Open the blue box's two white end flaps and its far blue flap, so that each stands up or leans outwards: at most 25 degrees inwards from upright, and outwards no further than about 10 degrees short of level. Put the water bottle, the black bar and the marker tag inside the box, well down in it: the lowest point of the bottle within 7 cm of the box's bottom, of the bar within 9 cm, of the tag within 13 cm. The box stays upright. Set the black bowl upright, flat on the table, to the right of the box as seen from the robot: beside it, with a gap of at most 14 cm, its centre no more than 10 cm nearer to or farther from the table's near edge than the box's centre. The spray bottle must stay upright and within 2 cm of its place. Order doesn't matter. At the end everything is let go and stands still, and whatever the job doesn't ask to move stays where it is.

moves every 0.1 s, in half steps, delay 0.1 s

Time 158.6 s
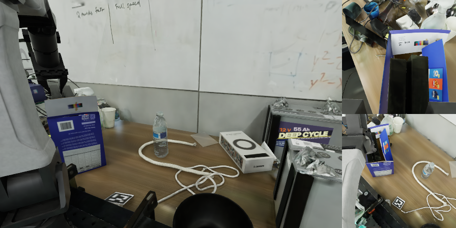C520 R401529388460575552581502559023

R495520511480506487490
R477526531477508487490
R469530537479510491490
R468534527479510491490
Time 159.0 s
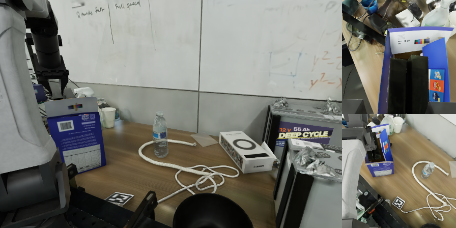C520 R399531392462579548581504558023

R470528516484508492490
R475516512490506493490
R481506511493504496490
R485504512494504494490
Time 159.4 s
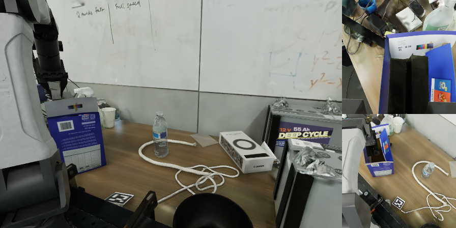C520 R394533398462581545582506557023

R486506510494504494490
R486512507494504494490
R486516503492504494490
R486516503492504494490
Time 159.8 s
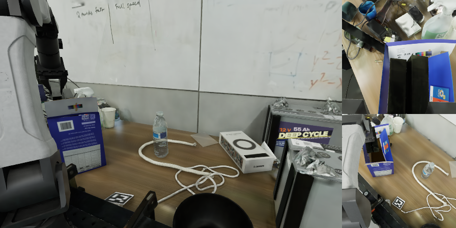C520 R393532401462580546582506557022

R486514503494504494490
R489512498494504494490
R492514494493504493490
R493514496493504493490
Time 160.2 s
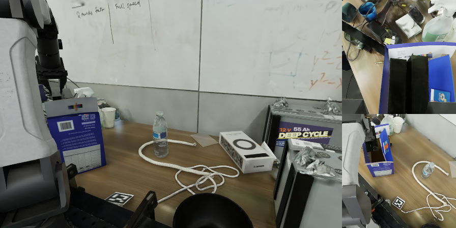C520 R391532402462580546582506557022

R494514494493504493490
R497516491493504493490
R497516491493504493490
R498516492493504496490
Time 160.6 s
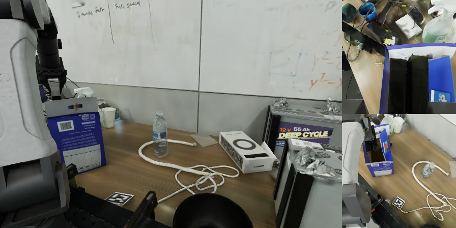C520 R391532402462581546582506557022

R501510496495504497490
R503504499
hold
hold
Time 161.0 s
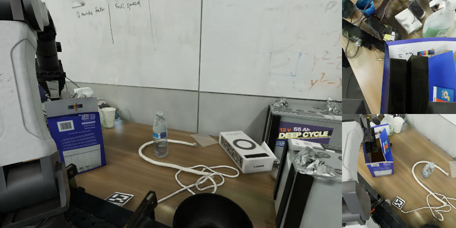C520 R391534401465582544583506555022

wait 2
R488516511506496506490
R476536522508494513490
R480562520511494517490
R488582514508494520490
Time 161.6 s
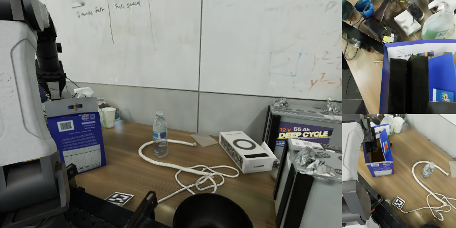C520 R390538403464581546583506555022

R497586505505494522490
R497568505508494524490
R498530518512498525490
R501528517511498527490
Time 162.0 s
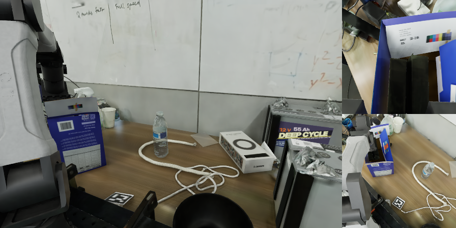C520 R391556399461582541582512556022

R500534514508498527490
R507548504504496527490
R511554498498496525490
R514536504503500514490
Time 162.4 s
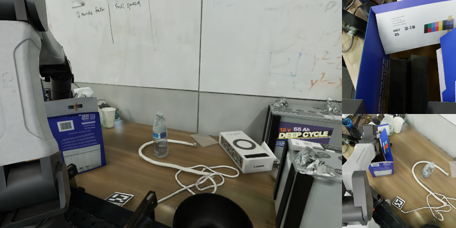C520 R393562399455579541581517555022

R517522511505502503490
R520510520514502493490
R526510529523502484490
R535516535528502475490
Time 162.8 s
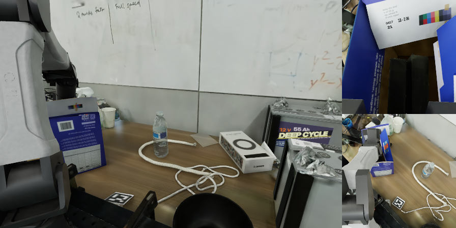C520 R395565401456578544582516554022

R542522535530502472490
R537522527527500474490
R532518521524498475490
R526512519523496477490
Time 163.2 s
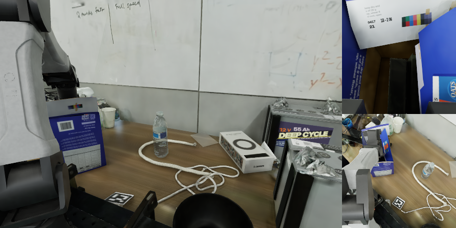C520 R400567404465578552585502553022

R522510517522496478490
R516508505515496484490
R509504497510496488490
R503500488508494491490
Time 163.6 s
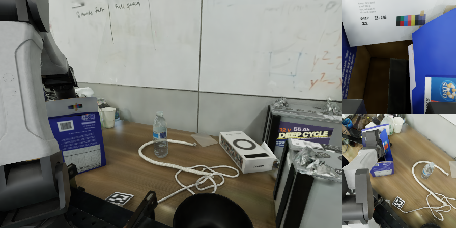C520 R402568406473578557584490553022

R500496486507494493490
R502494489506494494490
R503490495508494496490
R506488499507496497490
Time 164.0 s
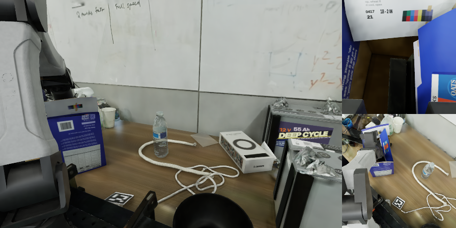C520 R402569404474578556583489555022

R506488499507496497490
R504488498508496498490
R504488498507496500490
R502488497507496500490
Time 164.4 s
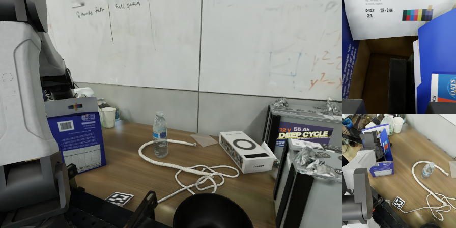C520 R402570404475579556582487555022

R499482504507498500490
R496480509508498503490
R496484509506500502490
R497492505
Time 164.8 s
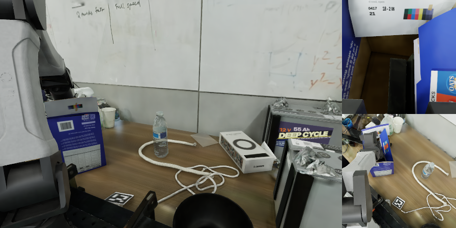C520 R402568404474577558582486556022

hold
hold
hold
R498494484499502494490
R497484472498504492490
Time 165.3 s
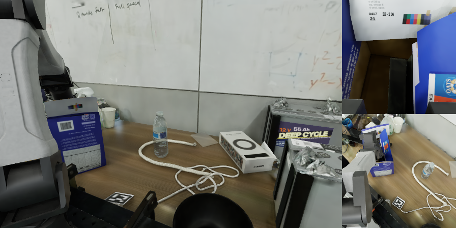C520 R402567404474577559582485556022

R483478460492500497490
R476480453484498506490
R481484456478500512490
R483482460475500517490
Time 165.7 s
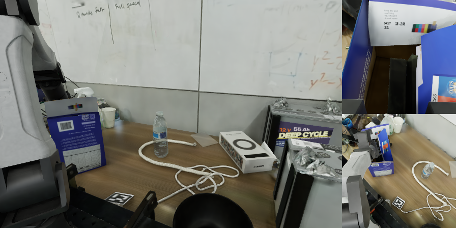C520 R399563400474577559581484557022

R483470467475502520490
R483458472477502521490
R494446480481506511490
R505440484484508502490
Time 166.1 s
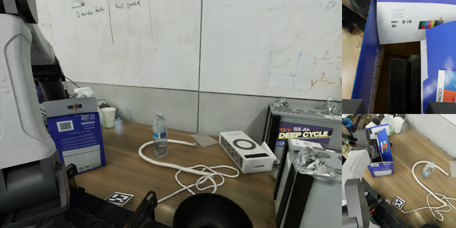C520 R397559397470579553582493557022

R512438489487506491490
R521442490488506485490
R525444488487504480490
R526450486488502475490
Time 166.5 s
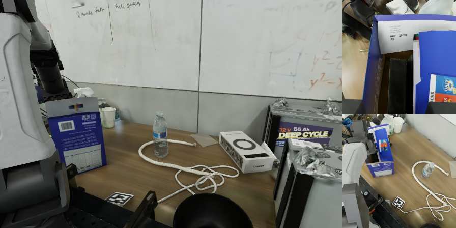C520 R397548399473581552583492556022

R533452493488502471490
R540456500489500469490
R551470510493502467490
R558488517494502465490
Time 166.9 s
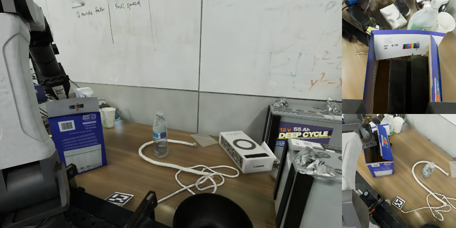C520 R398536401478580555582484555022

R560504532499504466490
R561508550504504469490
R562512555510504471490
R567516558514506471490
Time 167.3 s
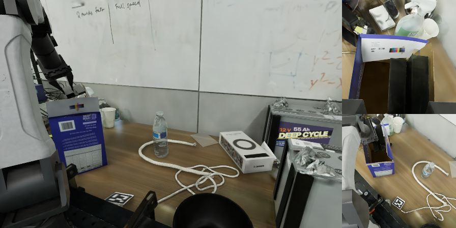C520 R404531406488579560578470554022

R565530555514506471490
R562548548512506472490
R548558515495506478490
R536554493486506486490
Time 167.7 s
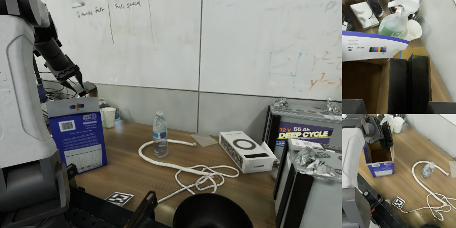C520 R410532411496575566575459551022

R526544486481506492490
R505526484484504495490
R489508483488502497490
R490506486489502498490
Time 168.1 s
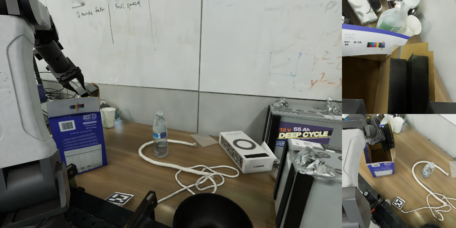C520 R411533410498576566575457551022

R493508493491502499490
R497516493491504499490
R504520493489504498490
R504520493489504498490
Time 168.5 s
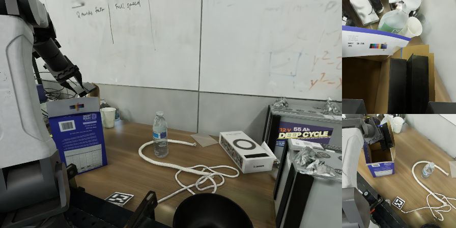C520 R409531410497575566574457552022

R504518493489504498490
R502518497491504499490
R503518499494504498490
R503516499494502498490
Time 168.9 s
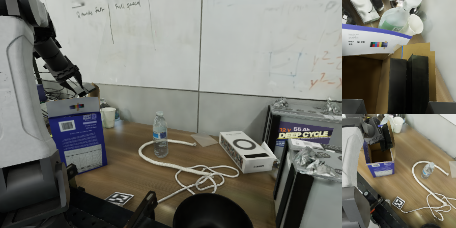C520 R410532409498577564575459552022

R503510499
hold
R501496503
R501496503
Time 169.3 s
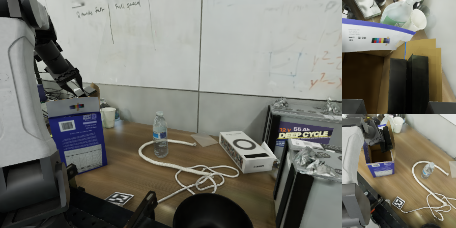C520 R410534408500579562575459553022

R501496503
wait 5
R479510491491498513490
R459522482482496527490
R434522490480494542490
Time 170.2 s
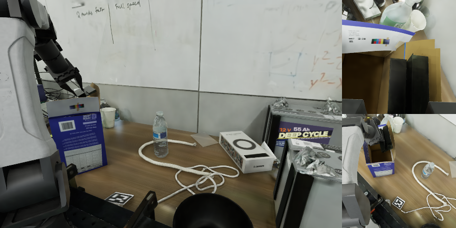C520 R409534409498579562576461552022

R416524500478492552490
R422546501479492553490
R435566498478494552490
R465586491480496534490
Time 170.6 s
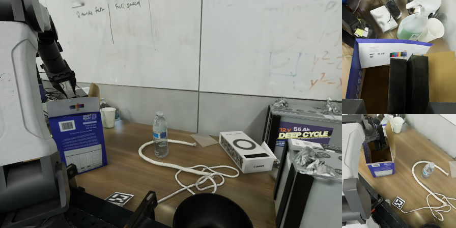C520 R399537409478581555581484556022

R483604489479498517490
R496602488481498507490
R499600487481498504490
R503598488483498503490
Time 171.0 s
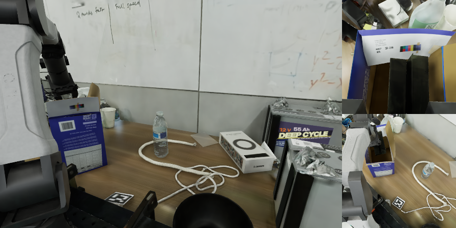C520 R398548407476584548582492557022

R503596492487498506490
R501598491488498507490
R496594495492498509490
R492590502494498513490
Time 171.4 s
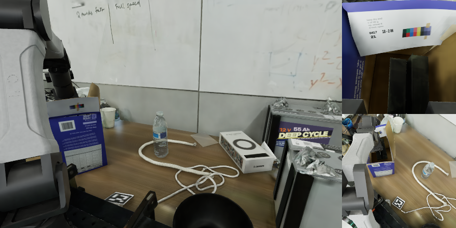C520 R400563406477588542582495557022

R479572517503498517490
R469558532511498519490
R461540541518498524490
R456530548522498524490
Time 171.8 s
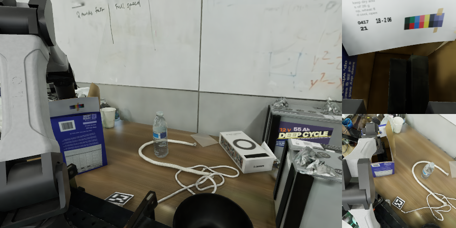C520 R398571409474586543583496556022

R458510542522496524490
R461496537523496523490
R474484514515496517490
R484476495506496513490
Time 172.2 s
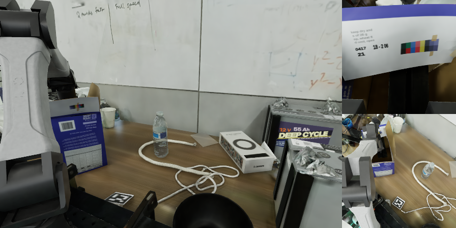C520 R394571416467577554583496555022

R497470476499496509490
R502462468497494508490
R509454458497494505490
R515448452497494505490
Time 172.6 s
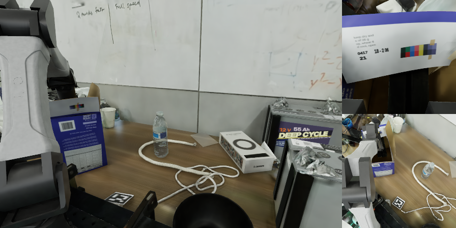C520 R394569416467577554583497555022

R519448450493496503490
R521452449492496502490
R522446452490496501490
R522438452488496499490
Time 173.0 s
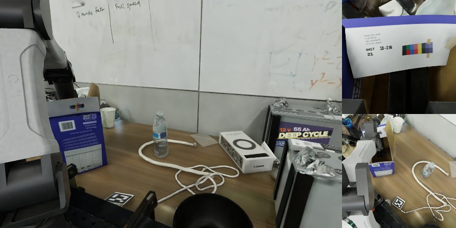C520 R396562411468579553583497555022

R518432459488496499490
R511424469490496501490
R500416486494496501490
R493410496
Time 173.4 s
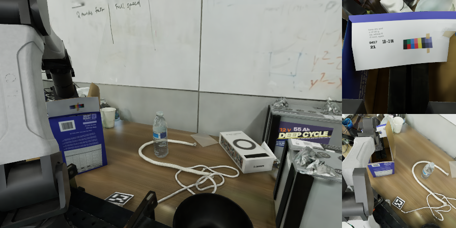C520 R398556407470583547583499555022

R485410509504496508490
R476420518506498509490
R466438530509498511490
R457454543511498512490
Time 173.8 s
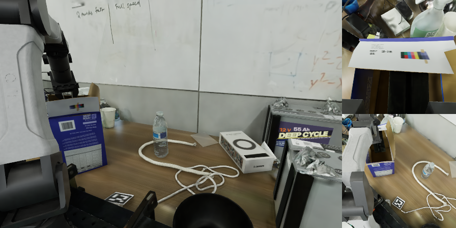C520 R396541412468579552584498555022

R455488547506498509490
R454518541498496506490
R450530536495496504490
R451526530496494502490
